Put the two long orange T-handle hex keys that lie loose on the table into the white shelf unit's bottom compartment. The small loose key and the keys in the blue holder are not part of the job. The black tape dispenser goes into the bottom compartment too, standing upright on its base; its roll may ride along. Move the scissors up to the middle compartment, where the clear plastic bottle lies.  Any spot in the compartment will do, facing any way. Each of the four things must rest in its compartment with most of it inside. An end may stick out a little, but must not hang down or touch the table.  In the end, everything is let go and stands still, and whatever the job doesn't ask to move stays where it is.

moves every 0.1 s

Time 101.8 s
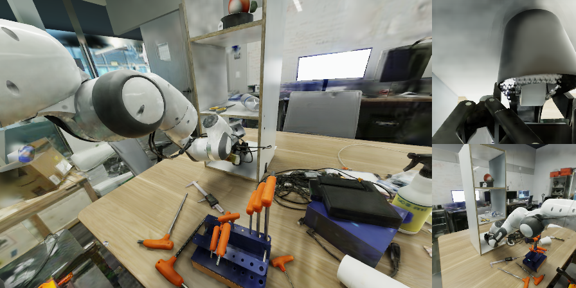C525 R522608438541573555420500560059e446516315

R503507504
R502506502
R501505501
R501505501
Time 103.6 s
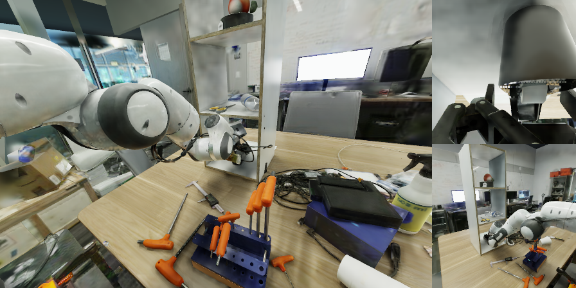C525 R523609439540573556419500559077e447519314

R499499498499500500508
R499500498
R499500498
R499500498
R499500498
R499500498
R499500498
R499500498
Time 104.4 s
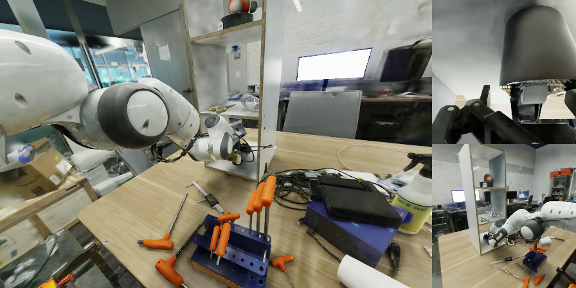C525 R523609439540573555419500559082e447519314

R493497490
R487495482
R479491473
R473489464
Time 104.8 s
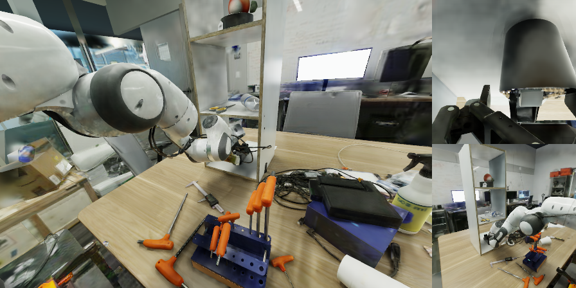C525 R520608436540573555418501558082e446511315

R470488458
R468487453499501502500
R467487451499502502500
R468486451498502502500
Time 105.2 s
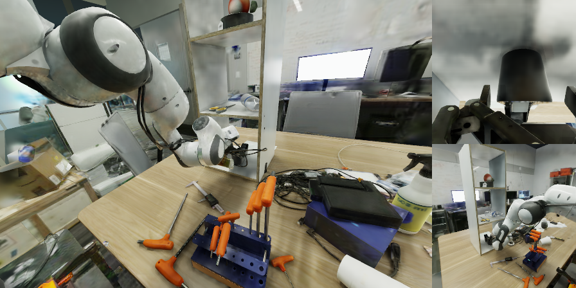C525 R511607425539574555417502556082e442496317

R467487451497500503500
R467488452495499503500
R468489453494498503500
R468490455494497503460
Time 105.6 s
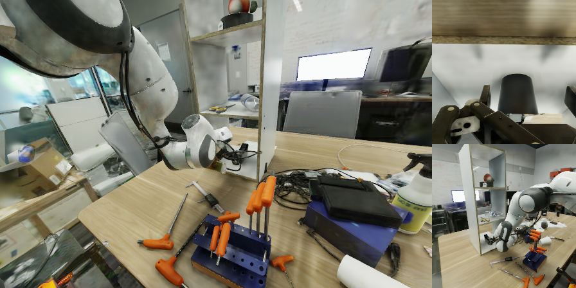C525 R502606411536579550417503555080e438483315

R468490457494496503460
R469491459494495503462
R469491460494494503472
R470492461495494503482
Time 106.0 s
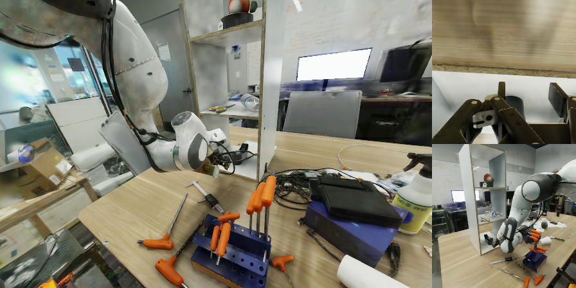C525 R494606399532584545414505551050e436473312

R472492462495494503492
R473492463496494503500
R475492464496494502500
R476493465496494502500
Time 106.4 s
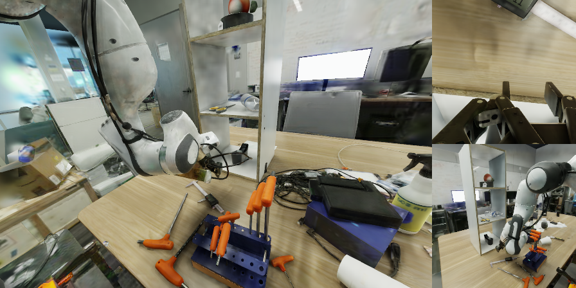C525 R483606385525589538411506545041e435464308

R476493465496494502500
R476493466497494503500
R478493467497495503500
R479494468497495503500
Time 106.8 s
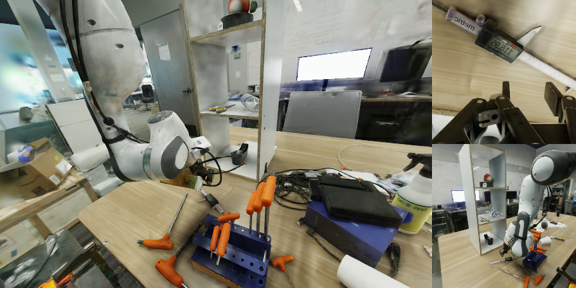C525 R475607373520592534408506539041e434458304

R480494468497494502500
R480495469497494502500
R481495469497494502500
R481495470497494502500
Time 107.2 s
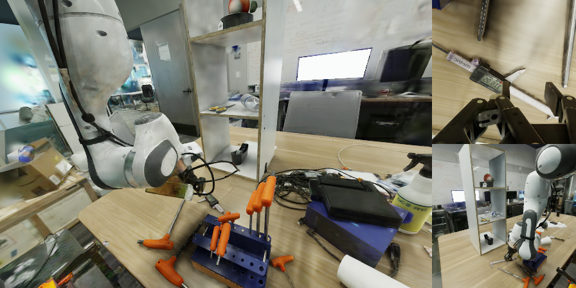C525 R465608359515595527405505532041e433453300

R482495471498495502500
R483496471498495502500
R483496472498495502500
R484496473498494503500
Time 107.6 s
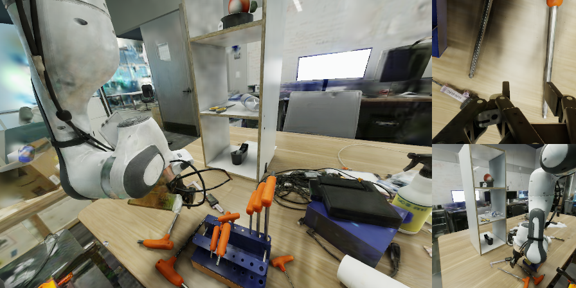C525 R456609345510597521403504526041e432450297

R484497473499494503500
R486497475499495502500
R489497479500496501500
R493496488501497501500
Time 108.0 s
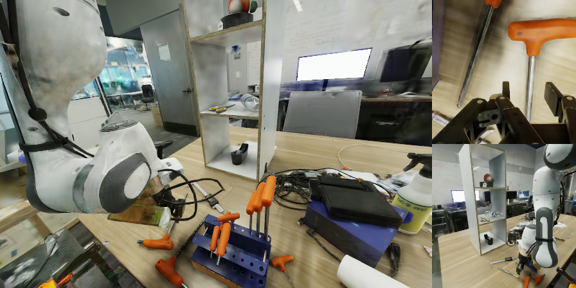C525 R449610333505599516402502519041e433447295

R496496494502497501500
R499496499502498500500
R502496502503498500500
R504496504503499499500
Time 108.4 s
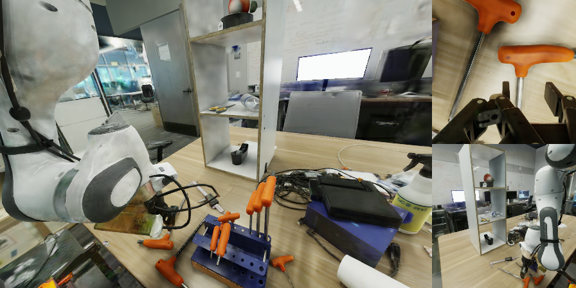C525 R445611327502599513401500516041e432446294

R505496507503499499500
R507496509504500499500
R507496510504500499500
R507497510504500499500
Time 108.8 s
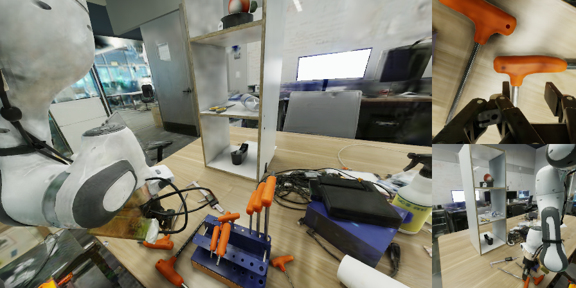C525 R443611324501599512401500515041e432446293

R507497510504500499500
R509497513504500499500
R511496516504500499500
R512496518505501498500
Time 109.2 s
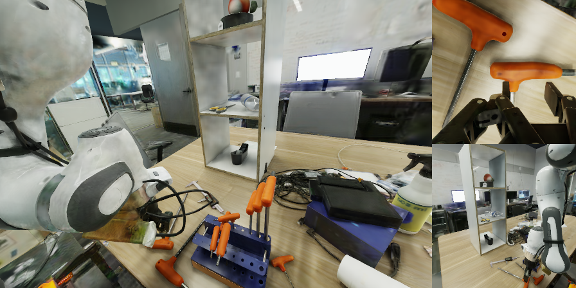C525 R441611322501599511401499513041e432446293

R513496518505501498500
R513496518505501498500
R514496518505501498500
R513497515504501498500
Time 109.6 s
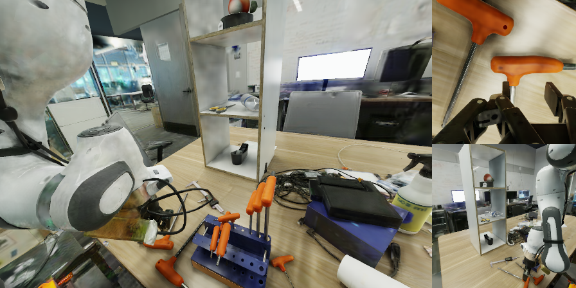C525 R442610325501599514401499513041e432446293

R511499511
R508501507
R504502503
R501503501
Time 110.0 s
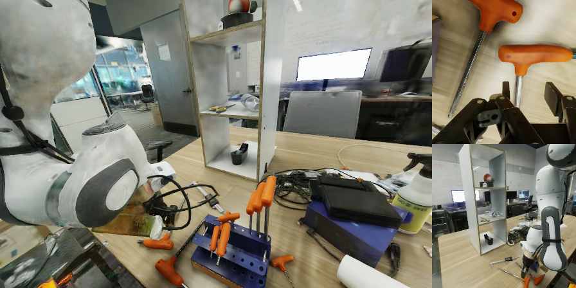C525 R445609327503599516401500514041e433446293

R499503499
R499503499
R499503499
R499503499
R499502500
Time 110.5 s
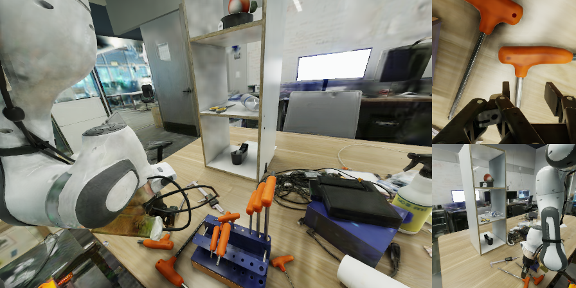C525 R445610327502599516401500514041e433446293

hold
hold
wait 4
R500509502
R501519504
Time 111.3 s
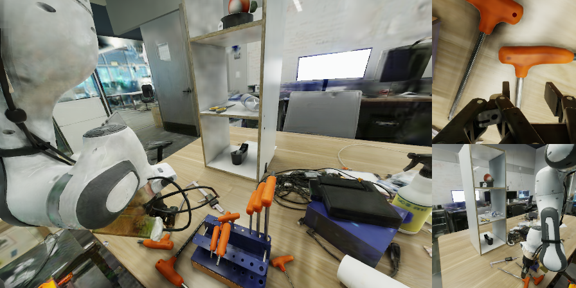C525 R445611327503599516401500514041e433447294

R501526504
R501530504
R500529503
R500527503
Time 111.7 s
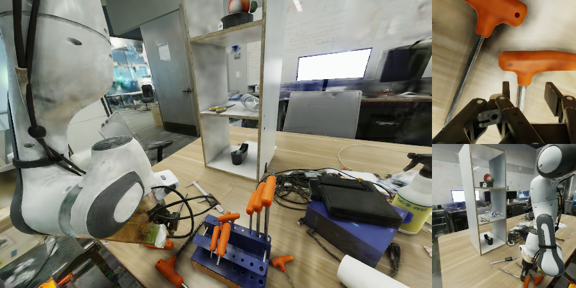C525 R445618328502599516401500514041e435454300

R500519502
R501511502
R501505502
hold
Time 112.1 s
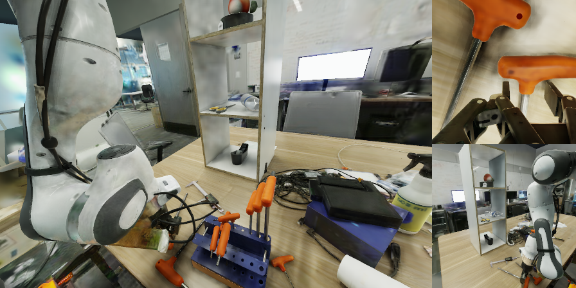C525 R445622328502599515401500514041e435458304

hold
hold
R500499500499501501460
R500499499499501501460
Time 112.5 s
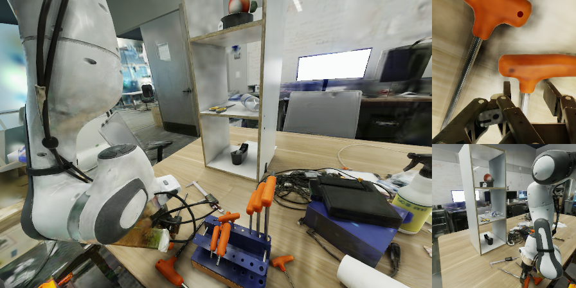C525 R445622328502599516401500514034e435458304

R500499499499501501460
R500500499499501500470
R500500499499501500480
R500500499499501500481
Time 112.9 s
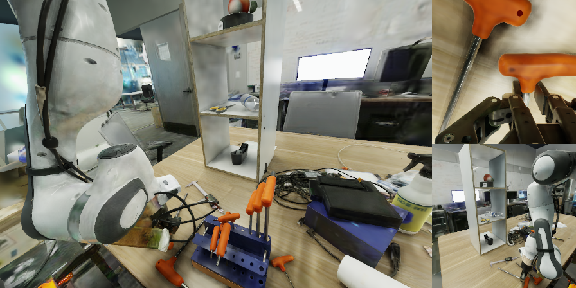C525 R445622329502599516401500514018e435458304

R500500499499501500481
R500500499499501500481
hold
hold
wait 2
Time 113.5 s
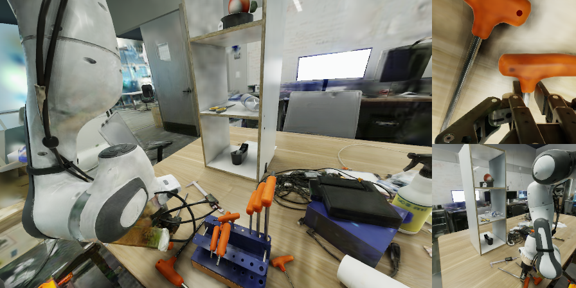C525 R445622329503599515401500515018e435458303

R500489498
R500479498
R500471499
R499465500
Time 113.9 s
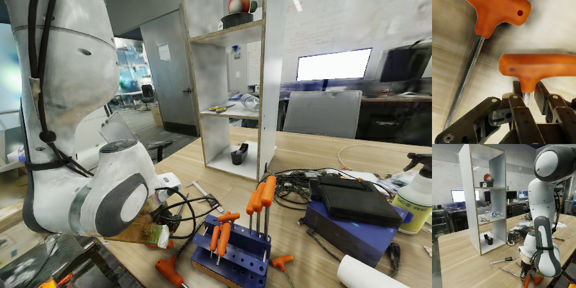C525 R446619328503599513401501515018e434455301

R498470499
R497477499
R497484498
R497490498
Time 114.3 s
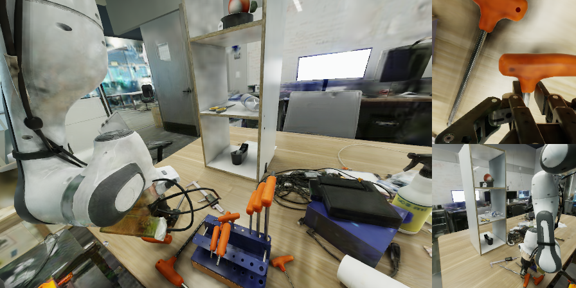C525 R446614328503599513401501516018e433450297

R497492499
R498493500
R498493500
R499494501
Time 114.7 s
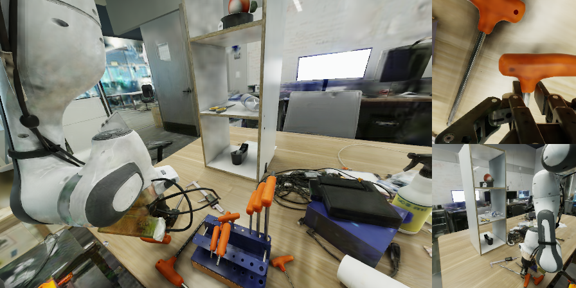C525 R445613328503599513401501516018e433449296

R499496501
R499498501
hold
hold
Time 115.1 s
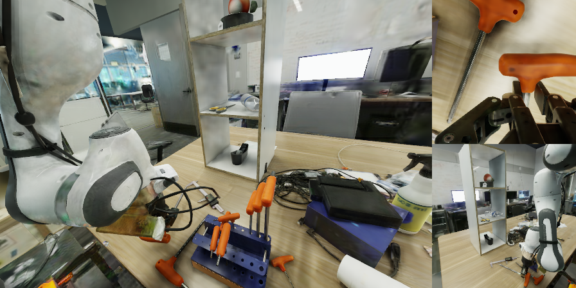C525 R445612328503599514401500515018e433448295

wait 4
R501502500
R500502500
R500502500
R500502500
R500502500
hold
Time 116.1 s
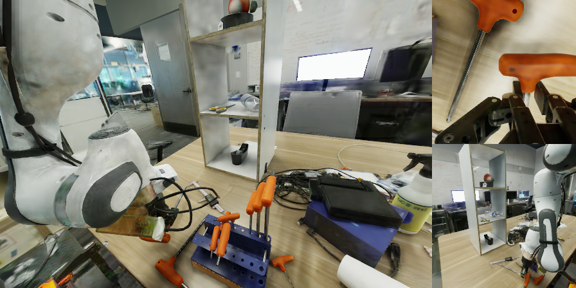C525 R445612328502599515401500515018e433448295

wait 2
R501500502
R501500502
R506499511501500500490
R510498521502501499490
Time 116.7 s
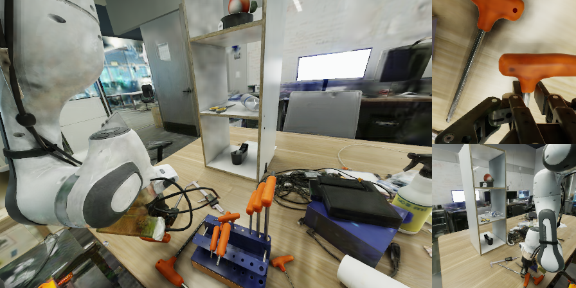C525 R446612329503599516401500515018e433449296

R516497532502502499490
R520497539502504498490
R522497542501505498490
R524498543501505498490
